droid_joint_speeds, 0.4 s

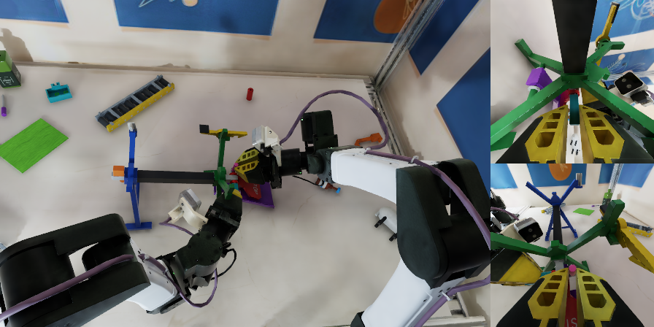R joints 10 106 58 -4 -65 -47, 363 -90 102, 10 93 -34, 99 -12 -3, 8. L joints -64 124 44 74 -38 -83, 307 -76 82, 90 -43 -8, 0 -18 98, 12. Camera -1 -2 699, 53 -14 -84, -8 -99 12

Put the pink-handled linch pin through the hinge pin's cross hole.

[0.00, 0.00, 0.00, 0.00, 0.00, 0.00, 1.00, 0.00, 0.00, 0.00, 0.00, 0.00, 0.00, 1.00]
